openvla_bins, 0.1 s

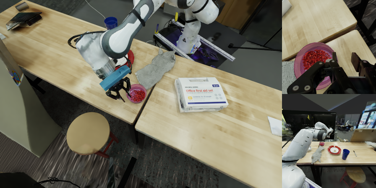R -78 19 714, 45 69 56, -77 62 -15, 36. Camera 724, 1 -48 -88

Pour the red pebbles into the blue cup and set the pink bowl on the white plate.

127 129 128 128 130 129 104
